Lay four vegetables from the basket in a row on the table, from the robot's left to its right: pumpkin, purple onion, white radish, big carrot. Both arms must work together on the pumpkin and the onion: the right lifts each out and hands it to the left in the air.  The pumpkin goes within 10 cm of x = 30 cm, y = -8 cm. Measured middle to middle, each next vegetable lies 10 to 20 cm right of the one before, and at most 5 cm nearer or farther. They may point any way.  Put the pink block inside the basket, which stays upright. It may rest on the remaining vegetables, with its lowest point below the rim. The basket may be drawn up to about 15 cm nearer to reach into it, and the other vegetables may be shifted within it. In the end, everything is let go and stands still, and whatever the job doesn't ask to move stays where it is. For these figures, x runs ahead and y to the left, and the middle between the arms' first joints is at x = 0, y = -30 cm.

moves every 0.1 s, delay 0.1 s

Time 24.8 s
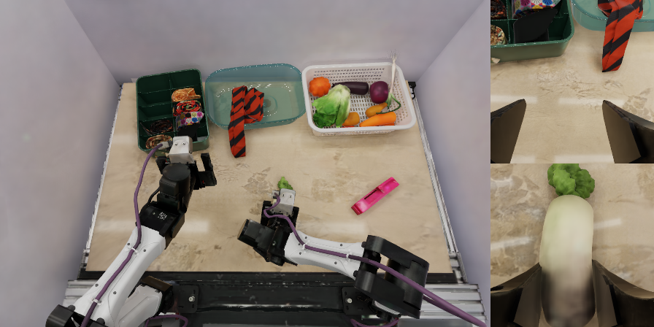C567 R523724302521560577597495478050 L460691330505549587599487501086

R492504500500500503490
R494501500500500503490
R494501500500500503490
R494501500499500503490
R494501500499500503490
R494501500500500503490
R494501500500500503490
R494501500500500503490
R494501500500500503490
R494501500
R494501500500500503490
R494501500500500503520
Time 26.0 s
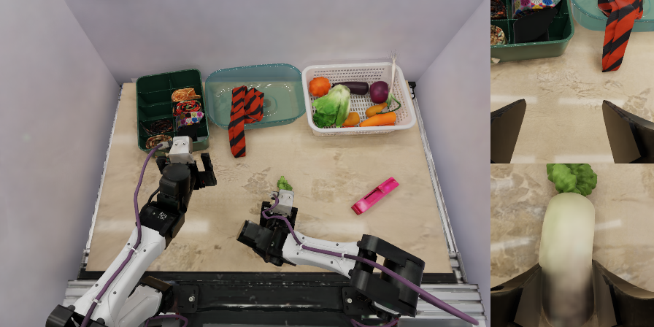C567 R522725302521559578597495478050 L460691330505549587599487501086

R494501500500500503520
R494501500500500503520
R498497501
R502496501
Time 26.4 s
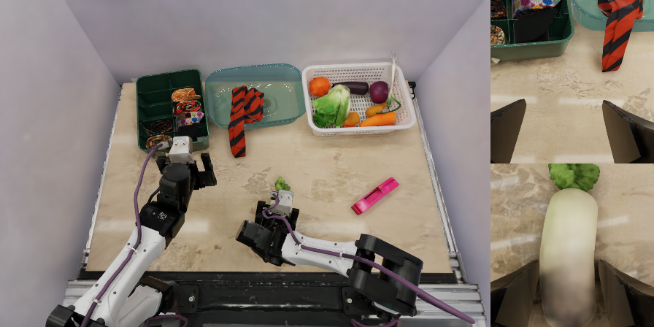C567 R520727302518561577598499478068 L460691330505549587599487501086

R503496500
R503496501
R503490500
R503483499
R503464497
R502444495
R516430499501505501495
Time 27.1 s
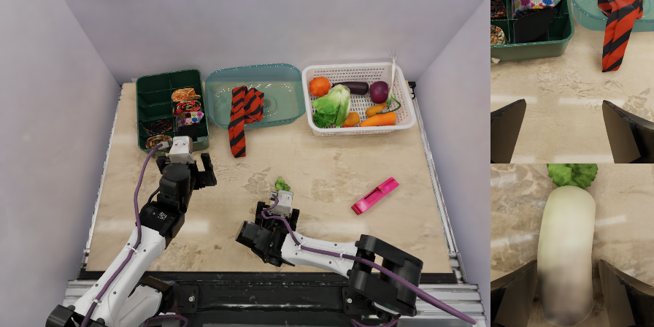C567 R521726300519562576598495479069 L460691330505549587599487501086

R530423504501510505495
R546443507500514505500
R556465510499516503500
R558482511498517502500
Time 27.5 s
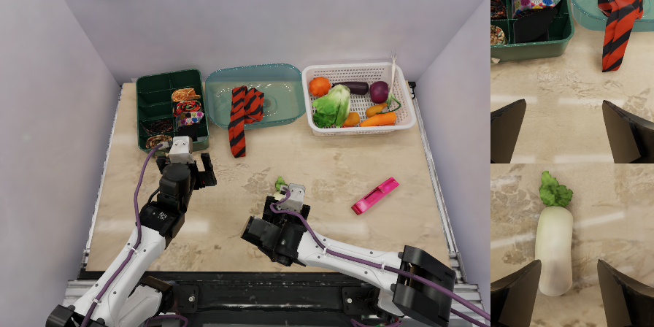C567 R527708300521563574596499473065 L460691330505549587599487501086

R546493507498513500500
R543494506499512501500
R543491507500512502500
R550491509500514503500
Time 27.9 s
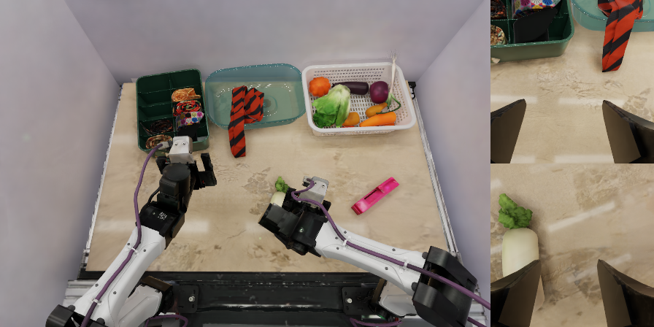C567 R540708302531566568592497461065 L460691330505549587599487501086

R541489509501512503500
R540490509501512503500
R541492508500511503500
R549493508499513503500
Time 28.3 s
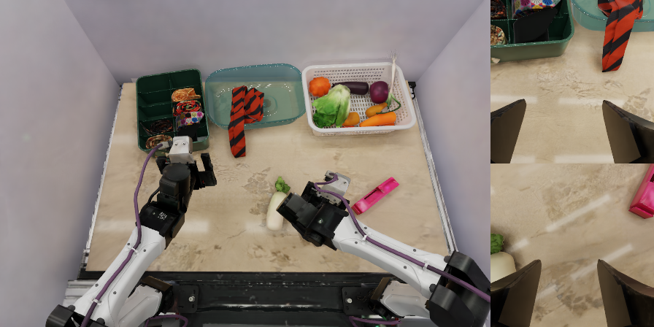C567 R552708304538568563586498450065 L460691330505549587599487501086

R539491508500510502500
R536490509501509503500
R537493509500509502500
R547494510500512502500
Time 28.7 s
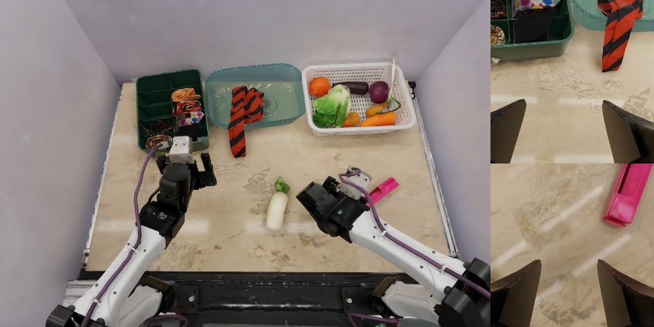C567 R564708305544571555580498440065 L460691330505549587599487501086

R538492509501510502500
R536491509502509503500
R537492509501509503500
R543493511501511503500
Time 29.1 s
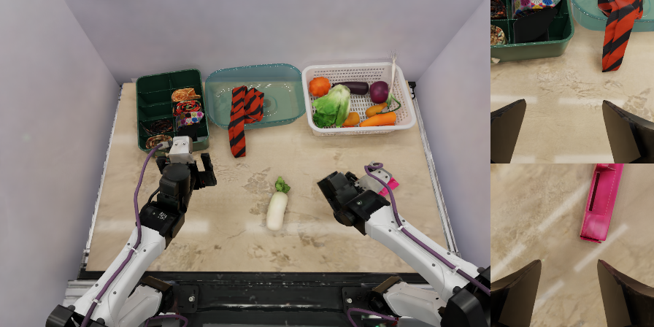C567 R576708307549573547572497431065 L460691330505549587599487501086

R537493510502509502500
R530493509502506501500
R524492508502504501500
R524491508503505501500
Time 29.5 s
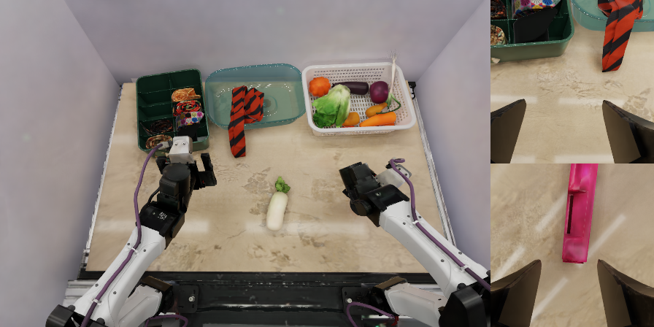C567 R587709308552576539564496423065 L460691330505549587599487501086

R522491508503505501500
R519490508504504501500
R516490509504503500500
R512490509505503500500
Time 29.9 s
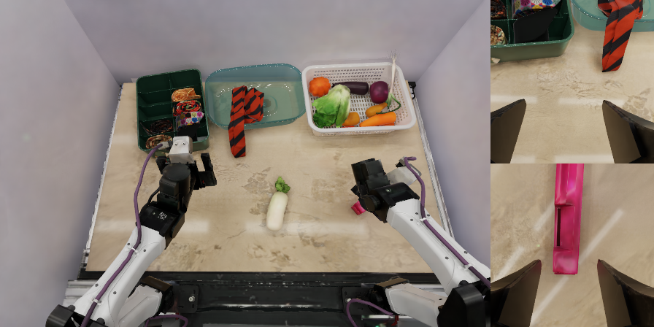C567 R593709309553577535560495421065 L460691330505549587599487501086

R511490509505503500500
R512490509505503500500
R514490509504503500500
R514490509504504500500
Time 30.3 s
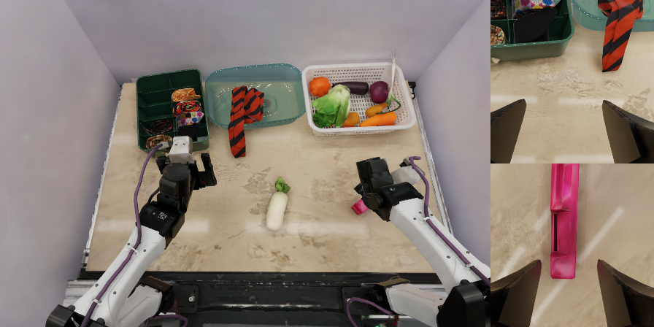C567 R595709309553578534559495419065 L460691330505549587599487501086

R511489509505503499500
R508489510505502499500
R506489510505501499500
R506489510505501499500
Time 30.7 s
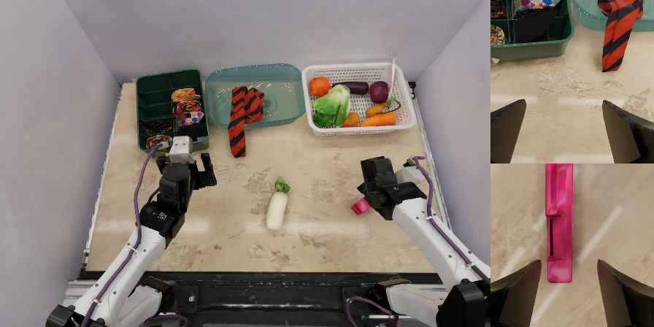C567 R597709309553578533558495418065 L460691330505549587599487501086

R506489510505501499500
R506489510505502499500
R505490509505502499500
R503490508505501499500
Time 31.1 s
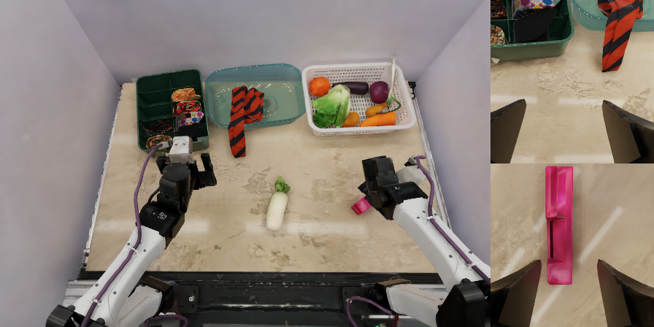C567 R597709309554578533557495418065 L460691330505549587599487501086

R502492506504501499500
R502494503
R503495501
R503496500
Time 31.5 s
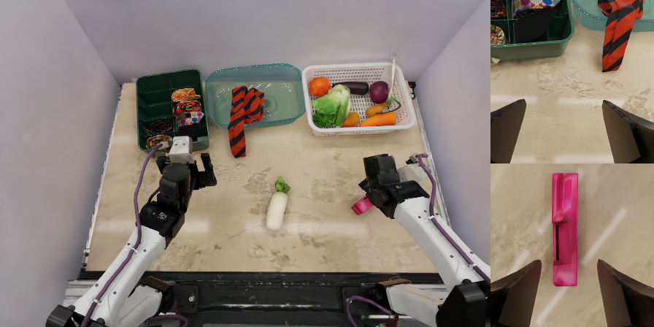C567 R597708311553577535557498418065 L460691330505549587599487501086

R503497499
R502498499
hold
hold
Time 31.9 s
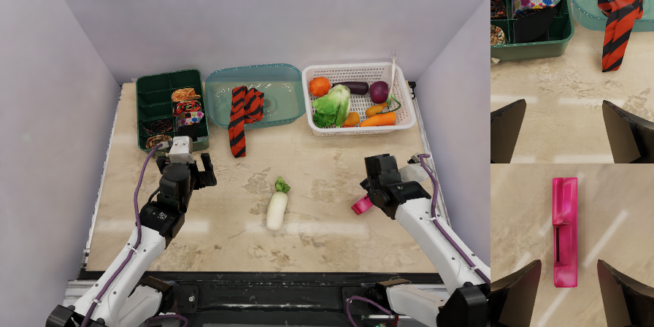C567 R598707311554576536557499418065 L460691330505549587599487501086

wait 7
R500507501
R501512503
R502526506
R503537507
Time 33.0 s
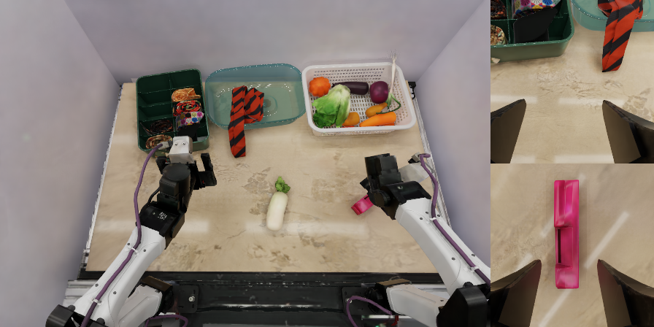C567 R598706313554575537556500417065 L460691330505549587599487501086

R503540505496500500500
R502536504497500500500
R501529506
R501527503
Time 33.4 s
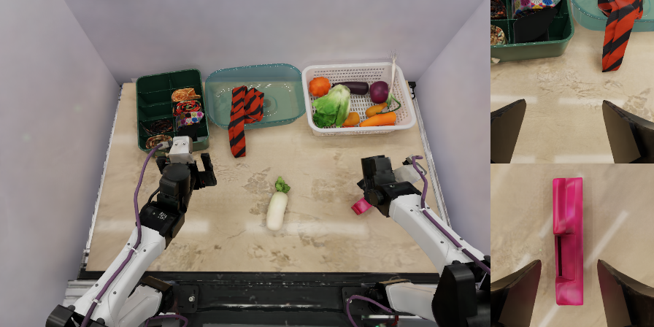C567 R599715314555575535555499417065 L460691330505549587599487501086

R501525501
R501523499
R501521498
R501521497
